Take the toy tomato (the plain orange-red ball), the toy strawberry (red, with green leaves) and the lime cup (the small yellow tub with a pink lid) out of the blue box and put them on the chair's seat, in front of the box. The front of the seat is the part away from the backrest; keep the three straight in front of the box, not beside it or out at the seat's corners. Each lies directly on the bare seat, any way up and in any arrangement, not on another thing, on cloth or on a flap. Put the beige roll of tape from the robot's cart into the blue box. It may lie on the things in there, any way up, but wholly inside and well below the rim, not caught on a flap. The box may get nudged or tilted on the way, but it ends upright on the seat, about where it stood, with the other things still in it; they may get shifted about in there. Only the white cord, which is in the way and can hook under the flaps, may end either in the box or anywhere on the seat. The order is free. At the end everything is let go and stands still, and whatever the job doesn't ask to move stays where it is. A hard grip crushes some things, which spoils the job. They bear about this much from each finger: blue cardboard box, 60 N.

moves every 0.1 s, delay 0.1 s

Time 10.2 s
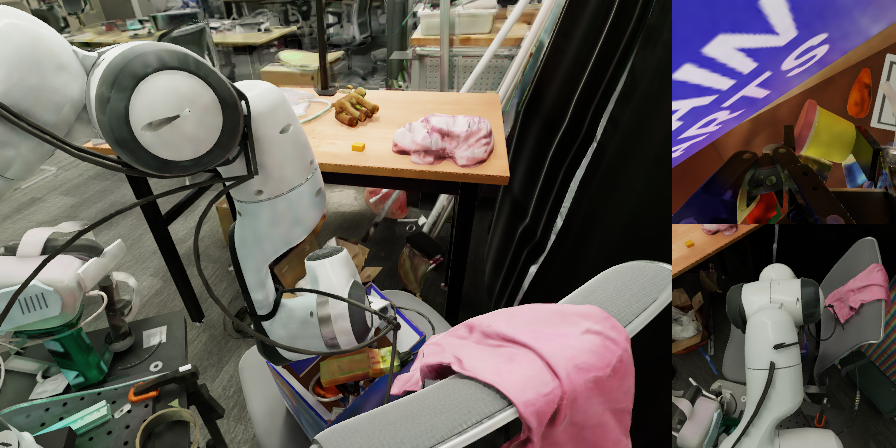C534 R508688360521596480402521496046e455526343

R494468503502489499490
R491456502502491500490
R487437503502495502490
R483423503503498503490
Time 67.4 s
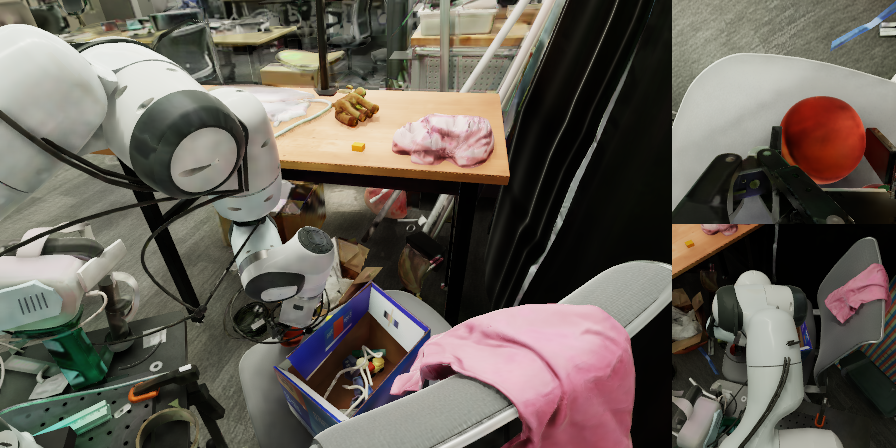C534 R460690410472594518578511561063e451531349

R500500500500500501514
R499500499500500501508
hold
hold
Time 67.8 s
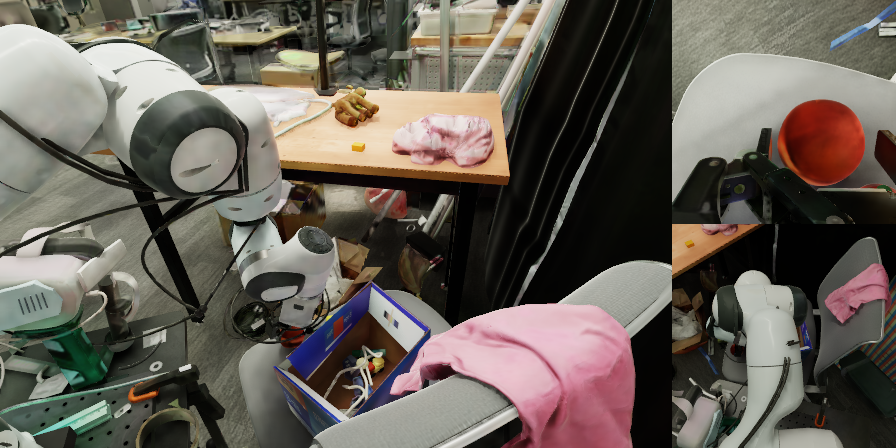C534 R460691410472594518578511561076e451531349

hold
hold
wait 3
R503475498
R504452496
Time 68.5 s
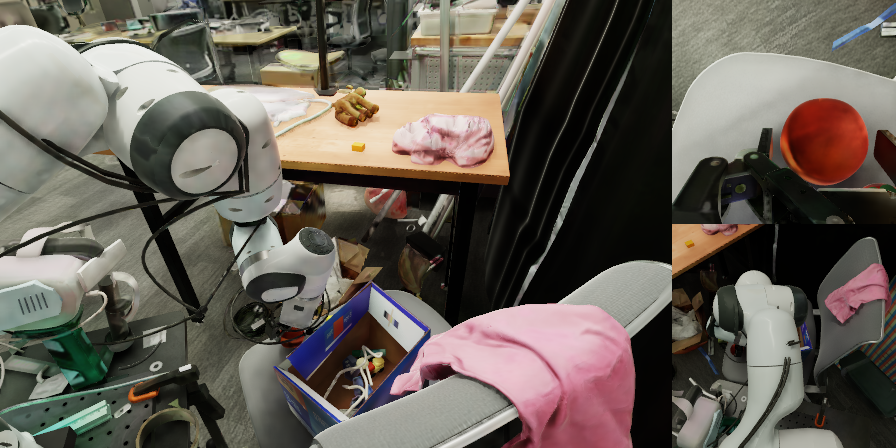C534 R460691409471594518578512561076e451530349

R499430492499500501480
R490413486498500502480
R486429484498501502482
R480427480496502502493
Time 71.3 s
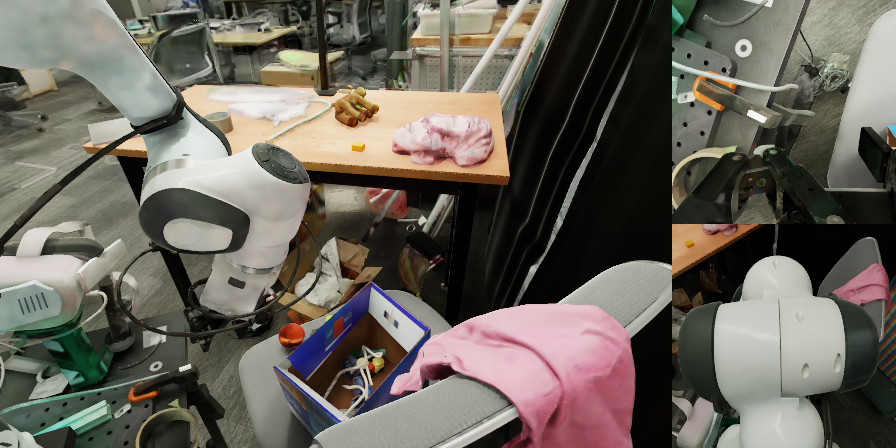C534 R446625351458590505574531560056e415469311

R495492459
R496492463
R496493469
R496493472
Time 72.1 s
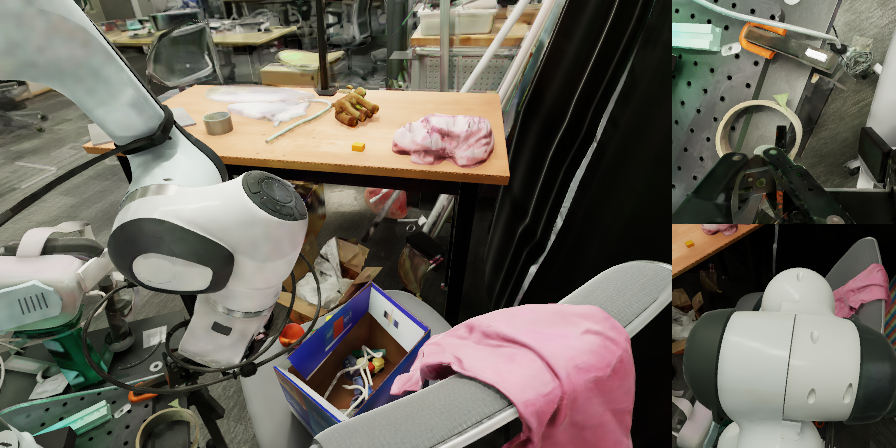C534 R444625333455589503573534560056e412468306

R498494486
R498494486
R498494486499500498500
R498494488
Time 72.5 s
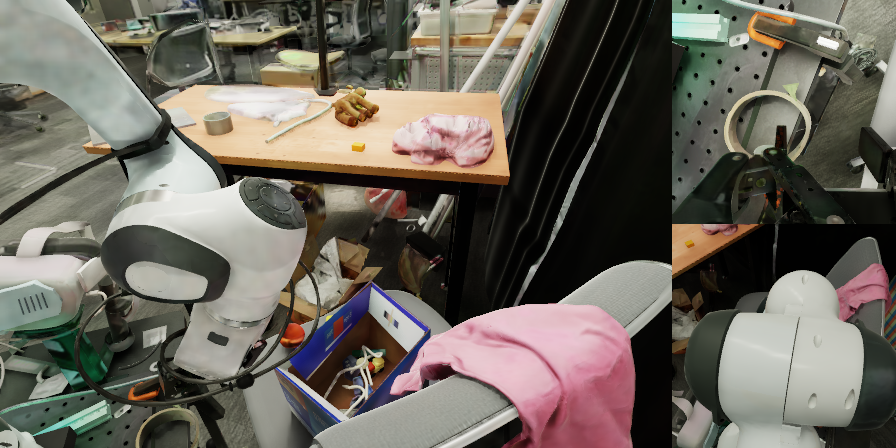C534 R444625330455589503573534560056e411467305

R498494492
R498494495
R498494496
R499494496
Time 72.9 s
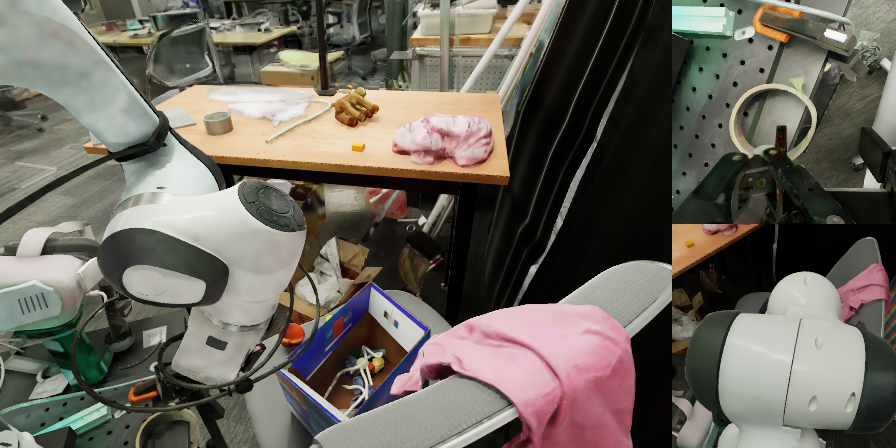C534 R444625328455589502572535560056e411467304

R499494497
R499495498
R499497499
hold
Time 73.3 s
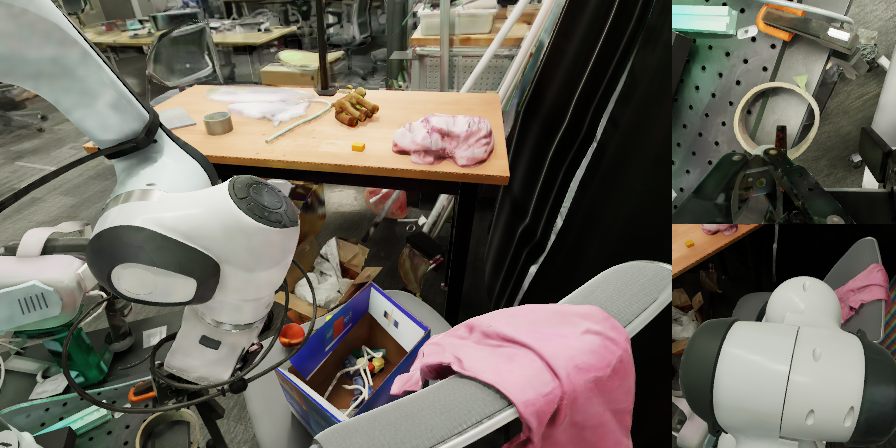C534 R443623327457590503573533560056e408466303

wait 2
R501502501
R501502501
R501502501
R501502501
R501502501
R501502501
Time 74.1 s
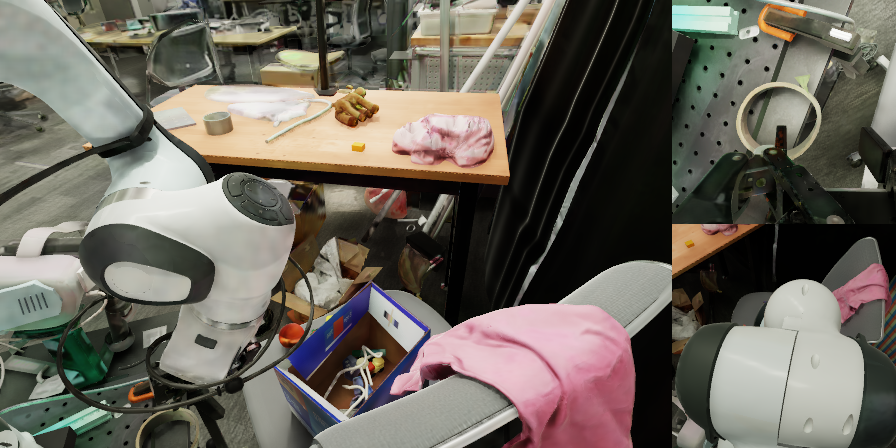C534 R443623327457590503573533560056e407466303

R501502501
R497515500
R494525499
R495527499
R493530500
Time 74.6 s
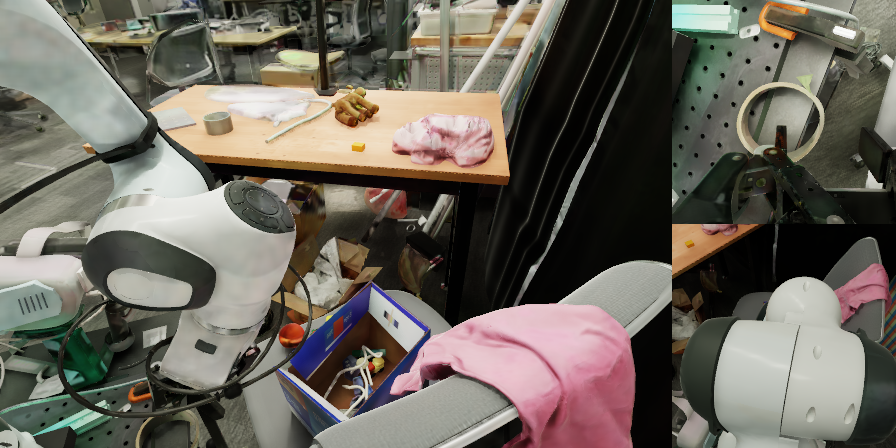C534 R442625327456590502573534559056e410467304

R493529501
R494526503
R495520504503499499500
R496517505503499499500
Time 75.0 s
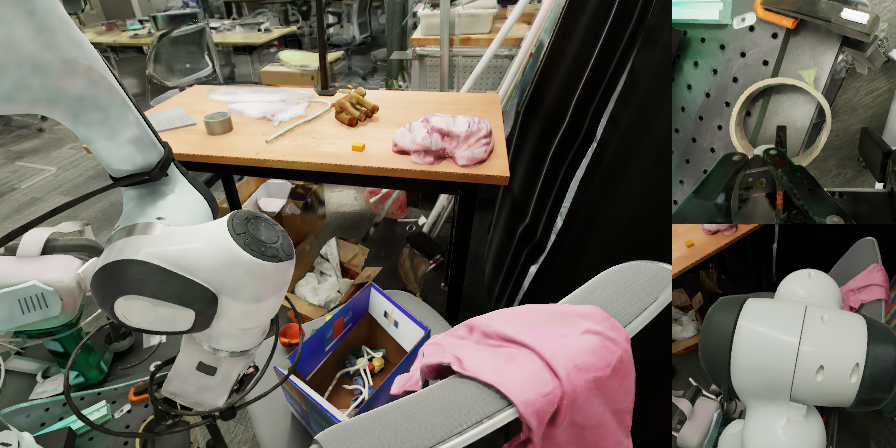C534 R440633325456590501573536558056e418469306

R498514506503499498500
R499513506503499498500
R499513506503499498500
R498513506503499498500
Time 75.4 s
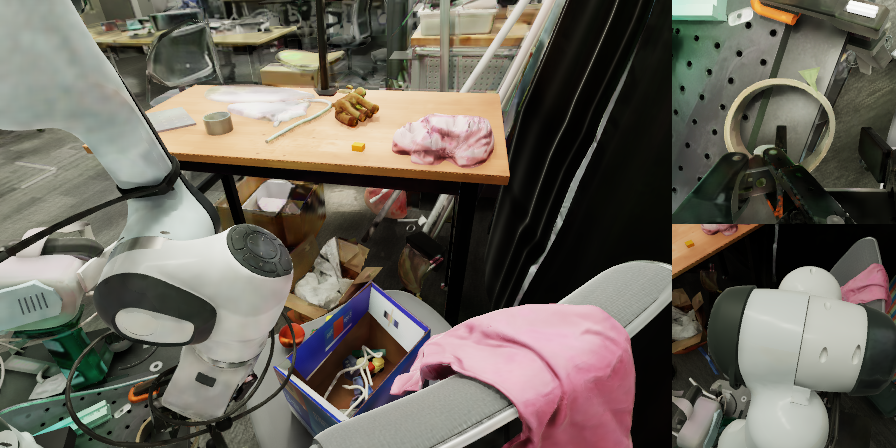C534 R439636325455589501573536558056e422471308

R499513506503499498500
R499511506503499498500
R500508505503498498500
R501505506503498498500
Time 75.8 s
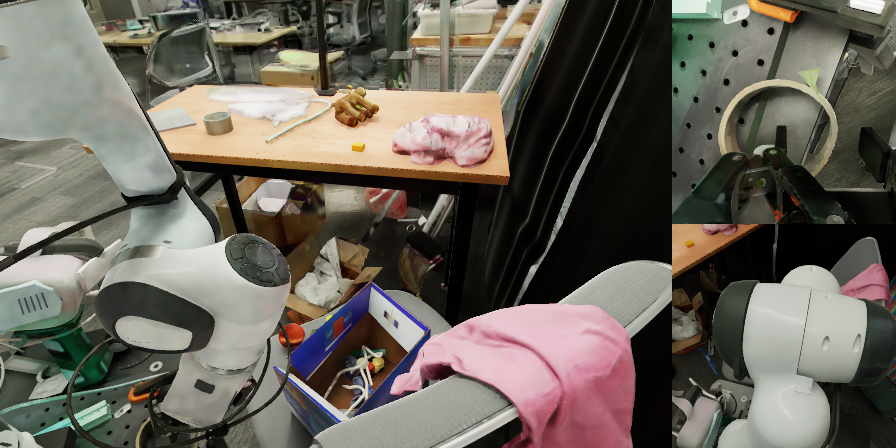C534 R438639325455589501574536557056e425473309

R502503506503499498500
R503503506503499498500
R502502506503499498500
R501502505503499498500
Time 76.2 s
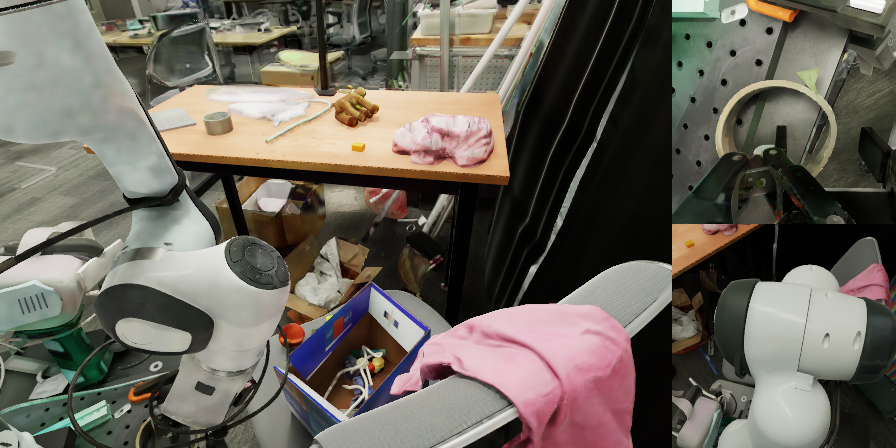C534 R438640325456590502573535558056e425473309

R500502503
hold
hold
hold
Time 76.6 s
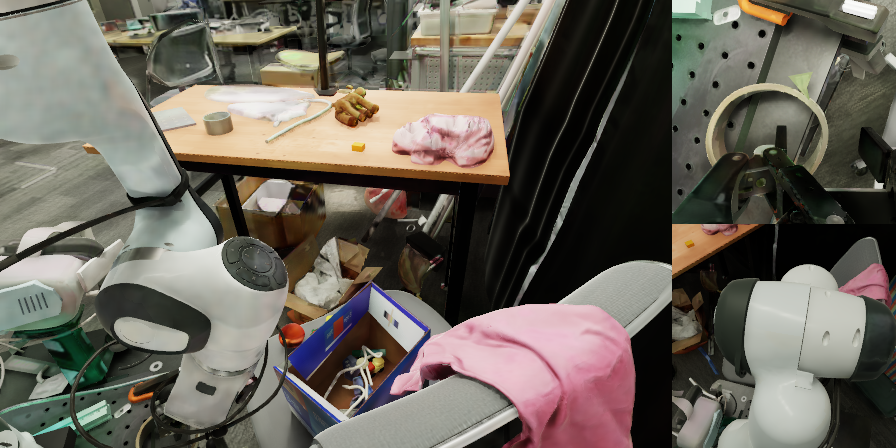C534 R439640326457590503573533559056e426473309

hold
hold
hold
hold
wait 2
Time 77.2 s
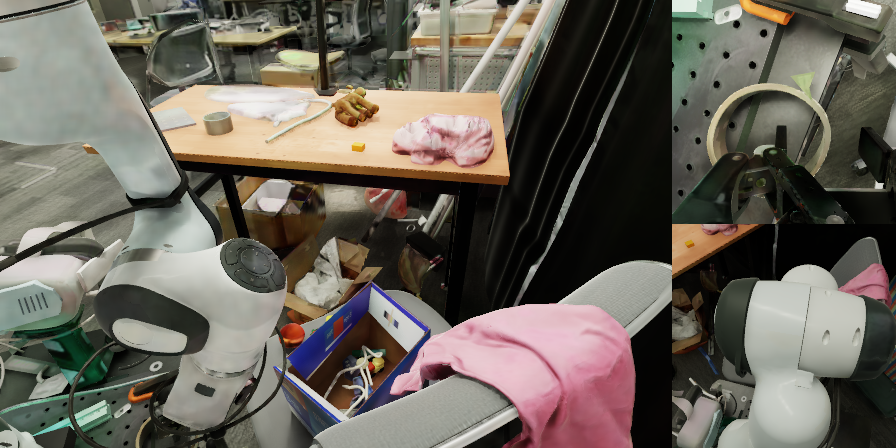C534 R439640326457590503573533559056e426473310

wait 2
R501499500500500500460
R501499500500500500460
R501499500500500500460
R501499500500500500460
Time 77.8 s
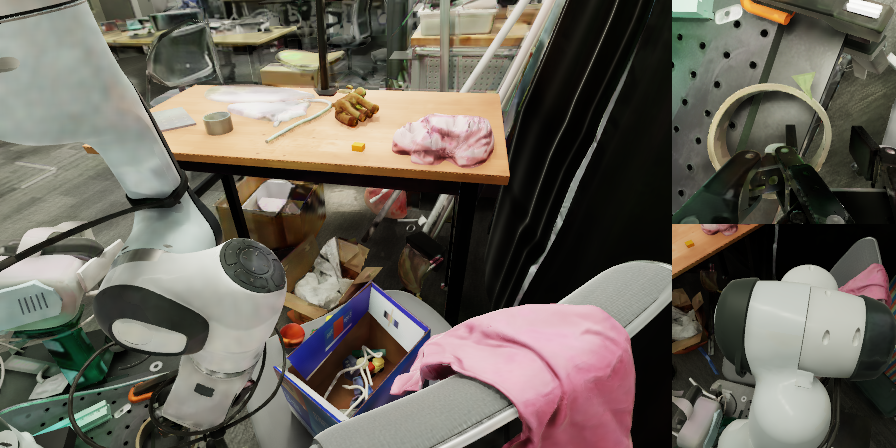C534 R438640326457590503573533559039e426473310

R501499500500500500466
R501499500500500500476
R501499500500500500486
R501499500500500500493
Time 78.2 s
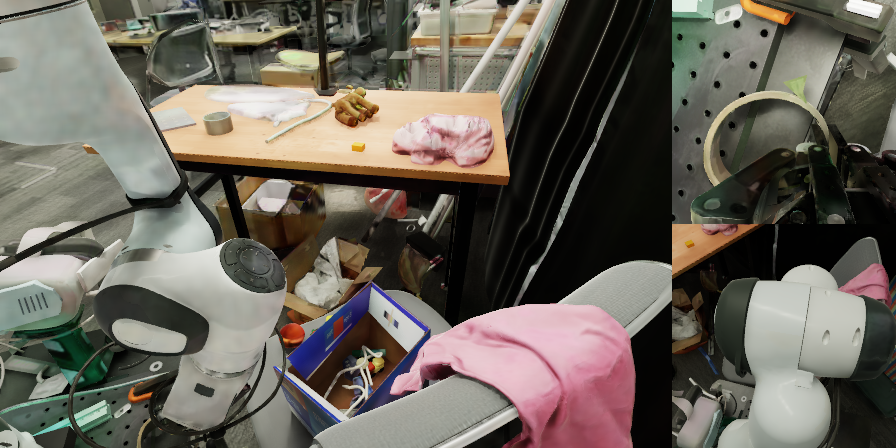C534 R439640326457590503573533559007e426473309

R501499500500500500493
R501499500500500500493
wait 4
R510479504
R521459508
R533455514500500498493
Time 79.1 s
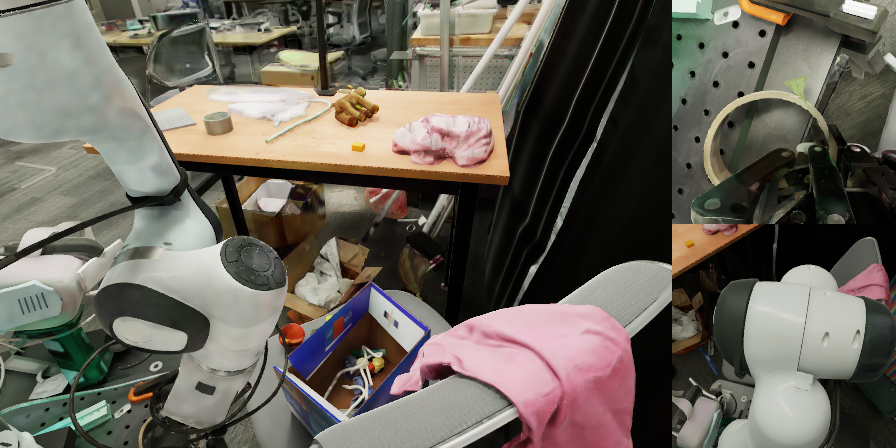C534 R440639327457590504573533560007e424472309

R540459518500501495493
R540468520499501494493
R526482514498501497493
R526492515498501497493
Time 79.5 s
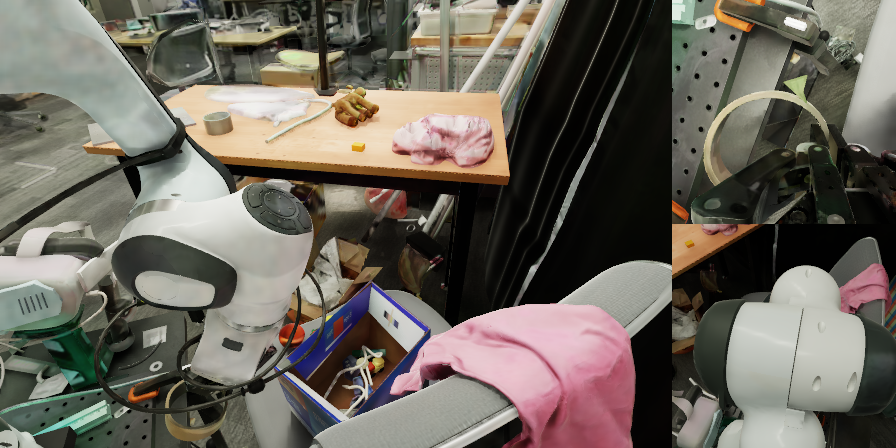C534 R452627332462592506575527561007e415469306

R530500517499502496493
R537503520499502495493
R531506517499502496493
R533510519499502496493
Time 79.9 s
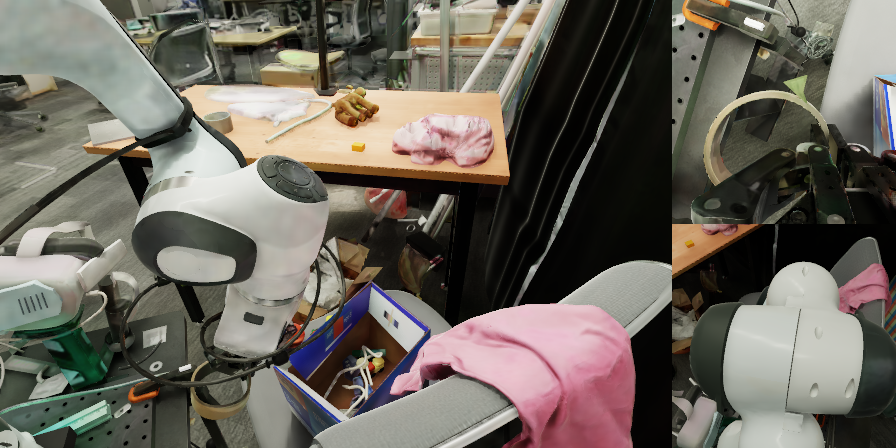C534 R460624337467594508576522561007e415468306

R536512521499502495493
R542513525499502494493
R534513521499502495493
R535514522499502495493
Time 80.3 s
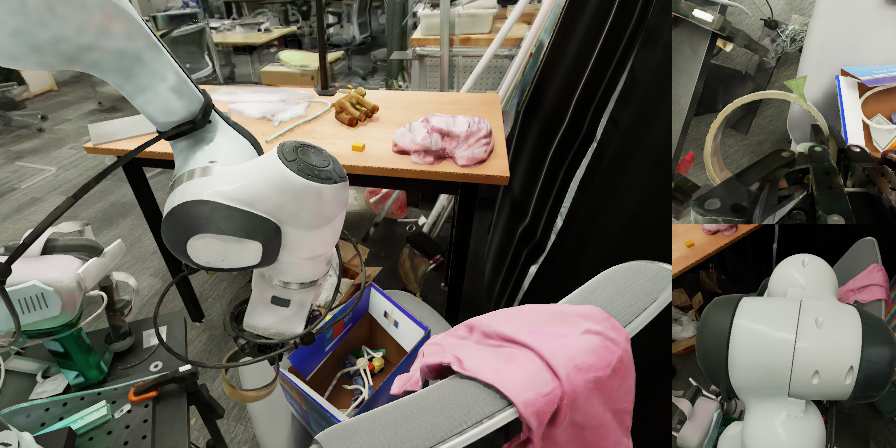C534 R470624343473596509578516561007e418470308

R537514523499502494493
R542514526499503493493
R534513521499502495493
R535514522499502495493
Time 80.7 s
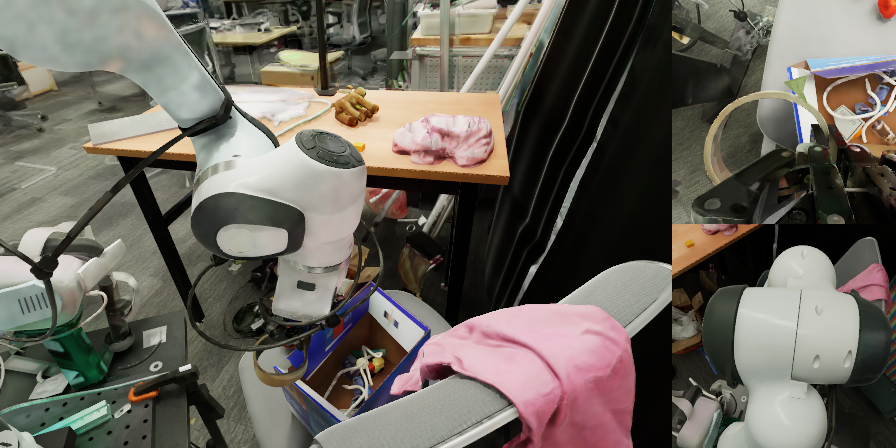C534 R480624349480597511579509560007e422472310

R538515523499502495494
R541515524500502494493
R534515521500502495493
R531515519499502496494
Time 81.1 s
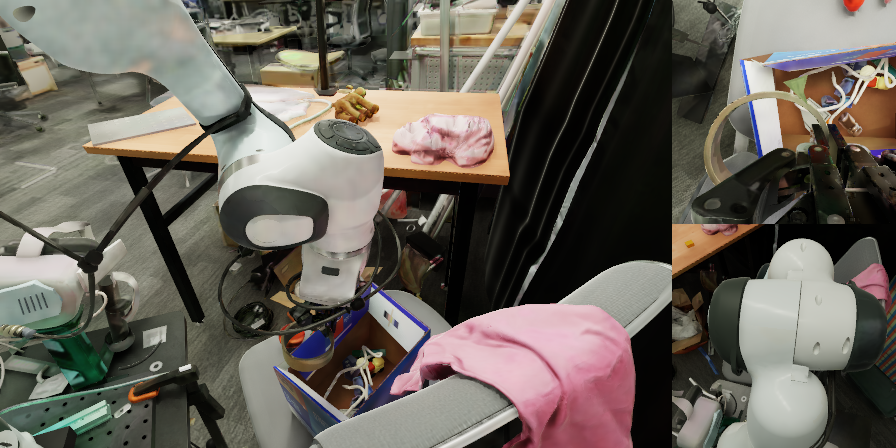C534 R490624355486598513580504560007e427474313

R527515517499502497493
R525514516499502497493
R523514513499502497493
R520514511499502497493
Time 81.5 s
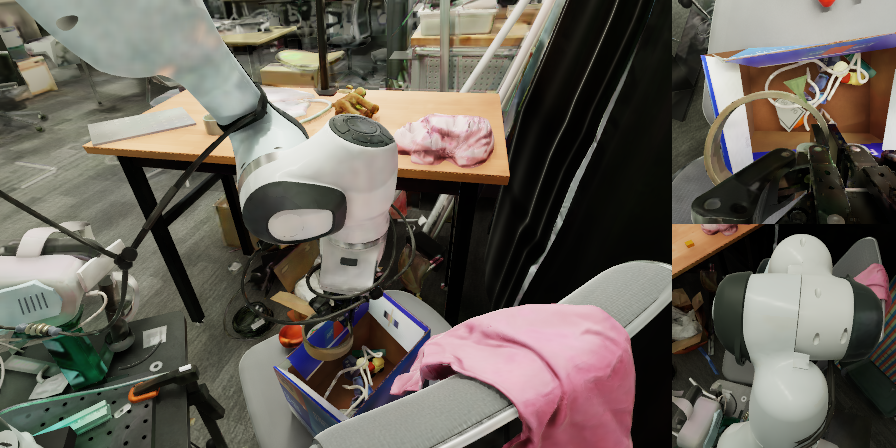C534 R497624360490599514580500560007e430477314

R517514508499502498493
R514514507499502498493
R513514507498502499493
R513514507498502499493
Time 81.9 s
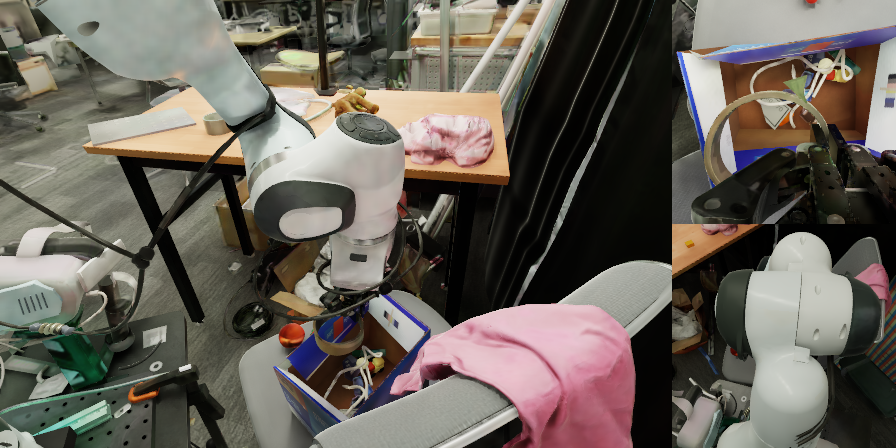C534 R501625362493599515580497559007e432478315

R513514507498502499493
R511514505498502499493
R508514502
R506514500
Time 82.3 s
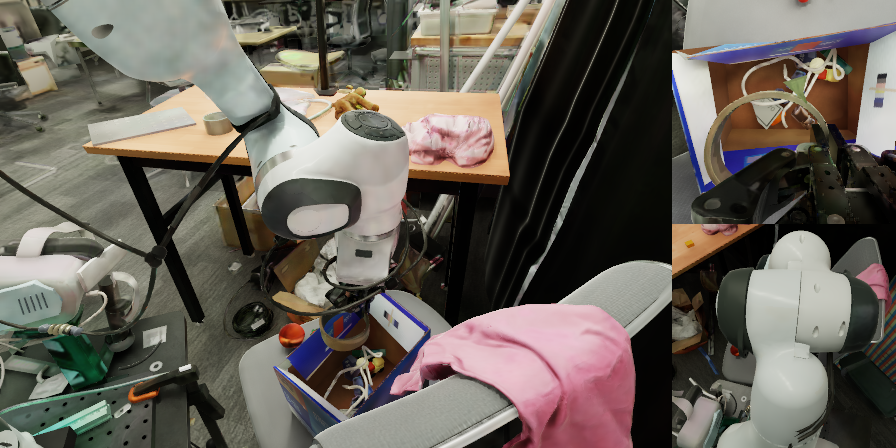C534 R503625364494599515581496559007e433479316

R505513499
R505513499
R505513500
R504512500
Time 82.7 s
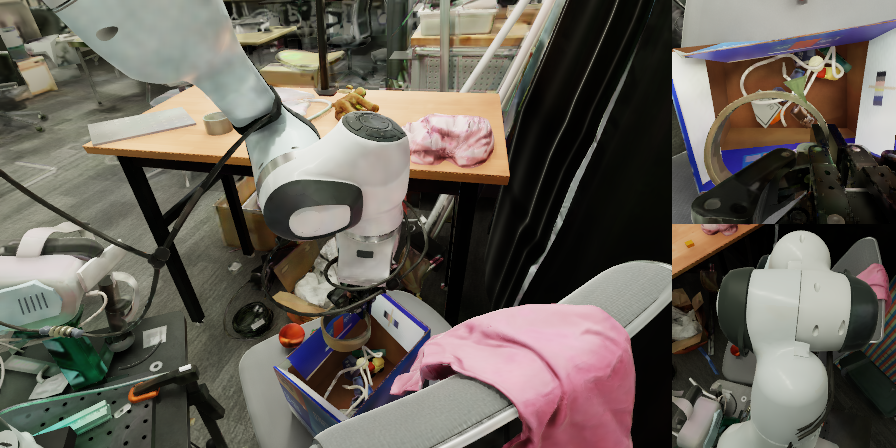C534 R504626364494599514581496559007e434479317

R503509501
R502505501
hold
R500498500
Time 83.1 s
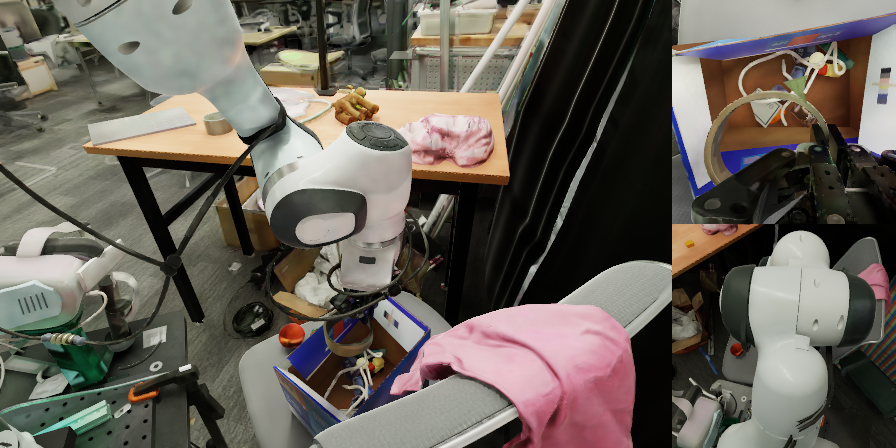C534 R505629364494599513582497558007e436481318

R499497499
R498497499
R498497499
R498497499
R498497499
R498497499
R498497499
R498497499
R497498499
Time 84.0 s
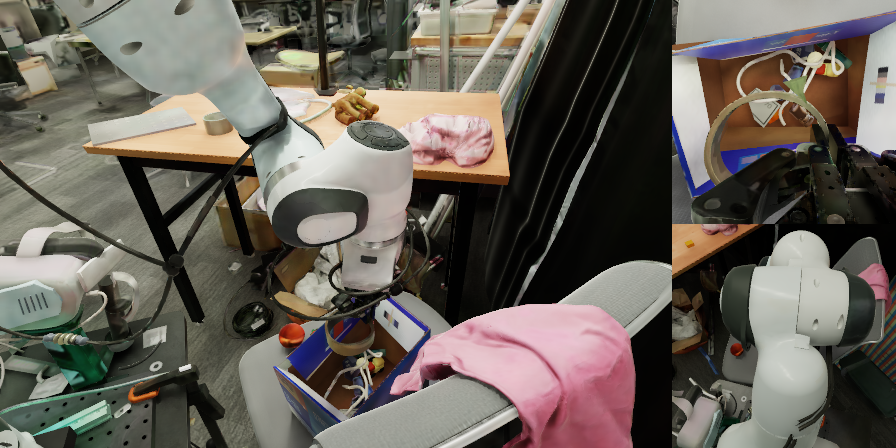C534 R505629364495599513582497558007e436481318

R497499499
R497500498
R497500499
R498500499
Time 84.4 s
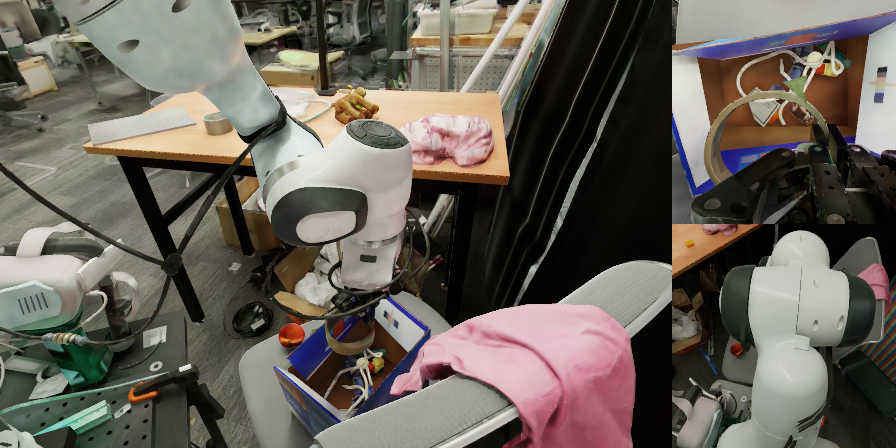C534 R505628364495599513582497558007e436481318

hold
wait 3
R499515500500501500493
R499530500
R500541501501502500493
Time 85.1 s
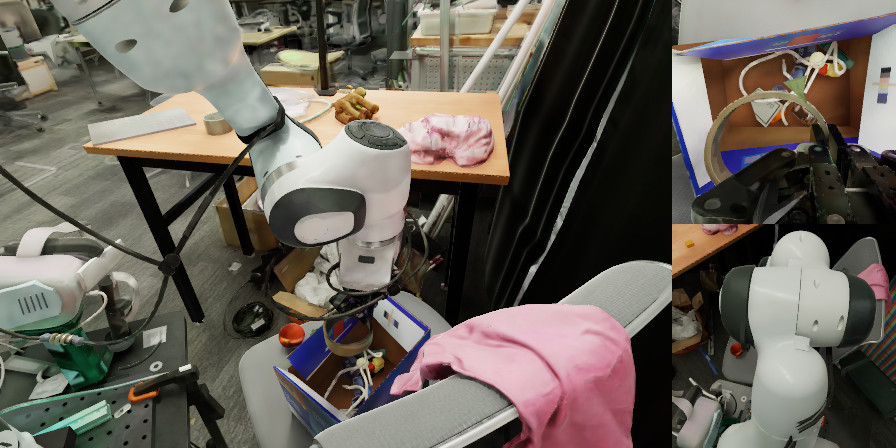C534 R504629363494599513582497558007e436482318

R503552503501503499494
R504558505501504499494
R505557507502504500494
R506558509502504500494
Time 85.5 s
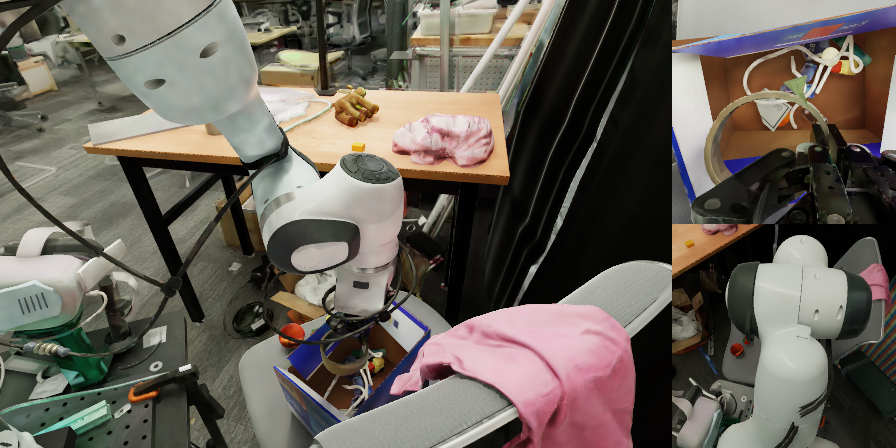C534 R502640362494599511582498557007e442487320

R508558510503504500494
R509556510503504499494
R507558510503505500494
R505559510504505501494
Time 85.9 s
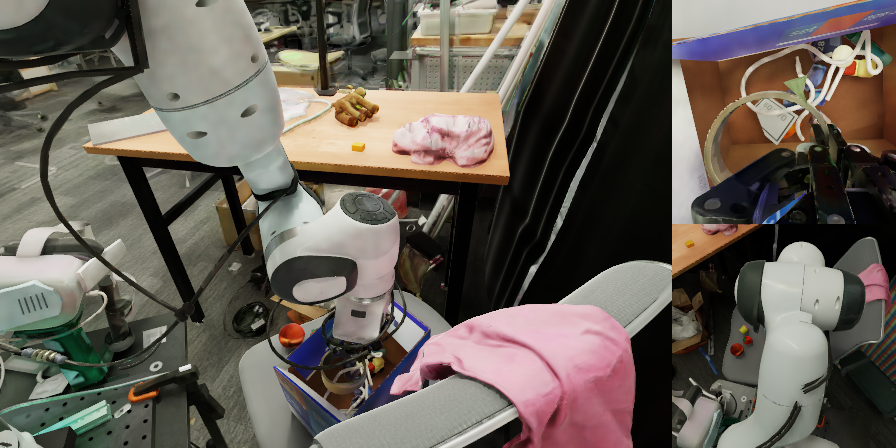C534 R501654362494599511584499554007e449495324

R504557509504505501494
R502554510505506502494
R500548509505506503494
R499542509505506503494
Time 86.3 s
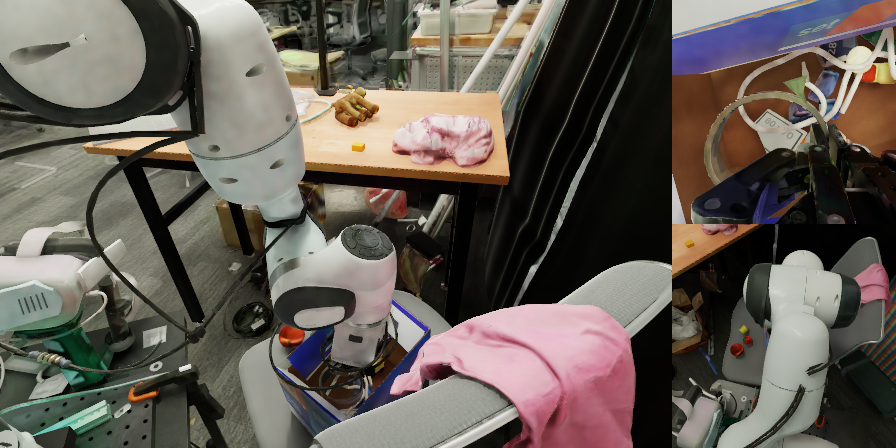C534 R499667363493599512586500551007e455505326

R500535509505505502494
R501530509505504502494
R502526508505504501494
R504520507504503500494
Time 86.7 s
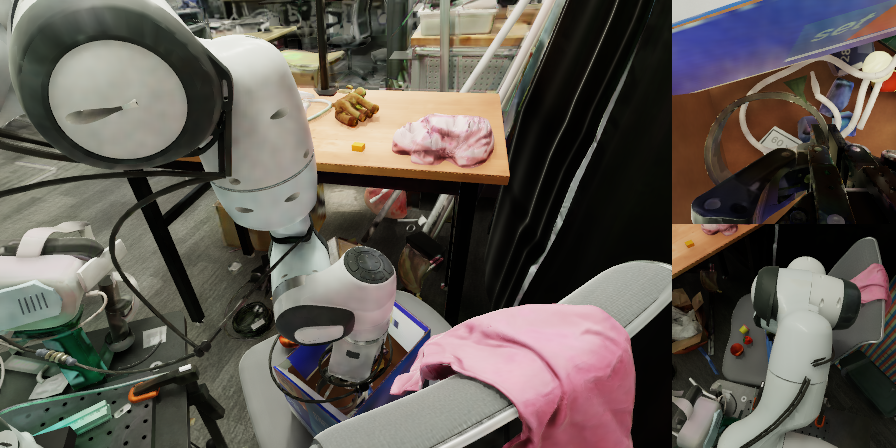C534 R497675364490598514588502548007e459512325

R504519506504503500494
R502518506504503500494
R501518506504504501494
R501519506504504501494
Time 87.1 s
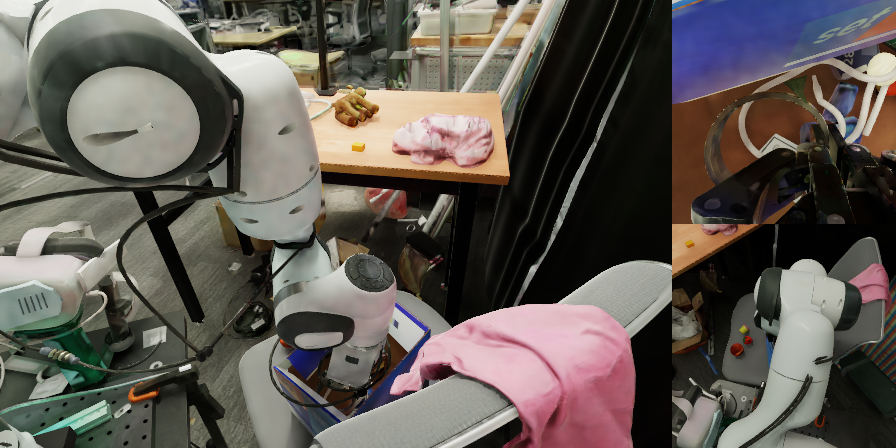C534 R496677364489598515589503546007e461514325

R501519505504504501494
R503517505503503500494
R504515505503503499494
R504512505503502499494
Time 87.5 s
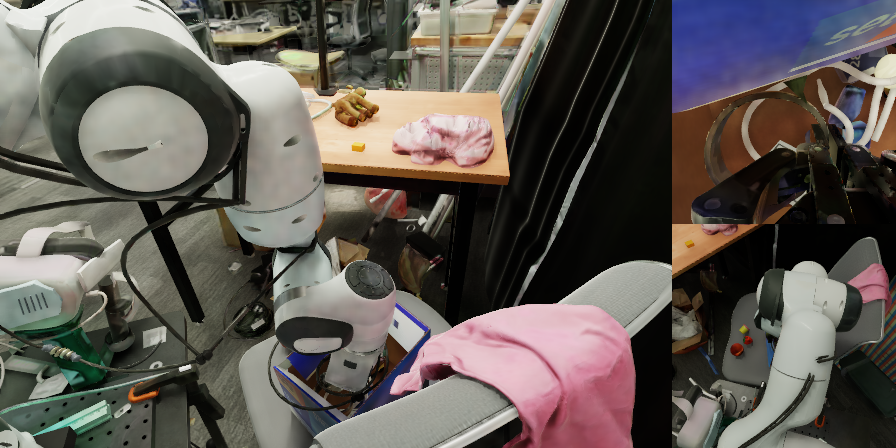C534 R495679364488598516589504545007e462516325

R504511505503502499494
R504510505503502499494
R504510505503502499494
R504510504
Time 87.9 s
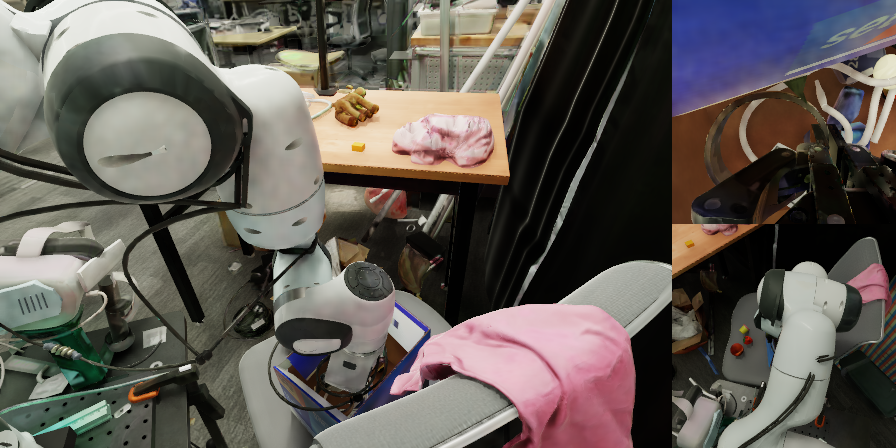C534 R496680365489598517590503544007e462517325

R503508502
R502505501
R501502500
hold
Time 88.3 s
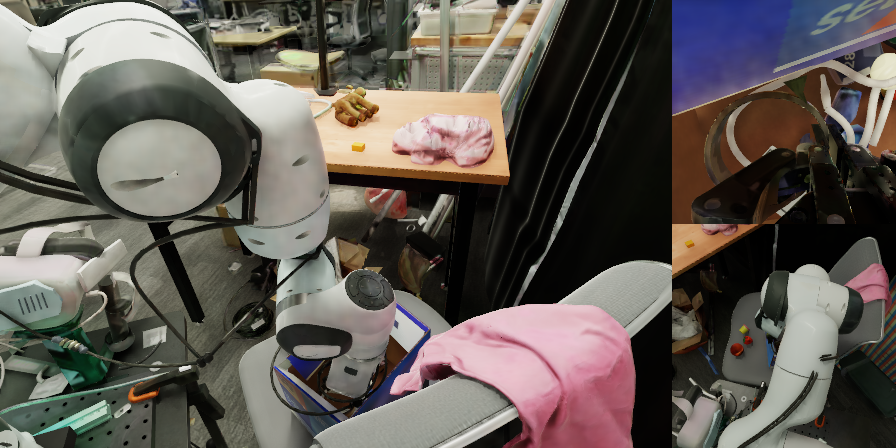C534 R497682365489598519590502543007e463520324

R499499502
R498500502
R498500501
hold
